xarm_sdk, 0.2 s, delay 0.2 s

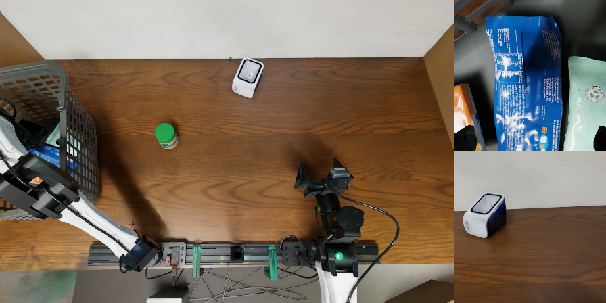R 242 -236 181, 99 9 -7, 9 -100 -3, 97. L 327 632 114, 10 24 -97, 92 -38 1, 65. Camera 19 18 871, 35 0 -94, -1 -100 0
right.set_servo_cartesian([241.6, -236.1, 180.6, -158.2, -85.7, -16.4])
right.set_gripper_position(850)
left.set_servo_cartesian([326.7, 632.4, 114.0, 179.6, -14.9, 67.7])
left.set_gripper_position(572)

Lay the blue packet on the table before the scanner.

right.set_servo_cartesian([241.6, -236.2, 180.7, -158.2, -85.8, -16.4])
left.set_servo_cartesian([318.0, 621.3, 73.8, 179.7, -14.2, 69.9])
left.set_gripper_position(566)
